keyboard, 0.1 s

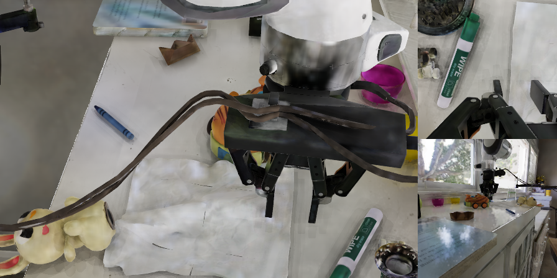R 85 452 455, 0 100 0, -99 0 17, 40. Camera 487, 0 62 78, 100 0 0

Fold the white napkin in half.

> f3 x1
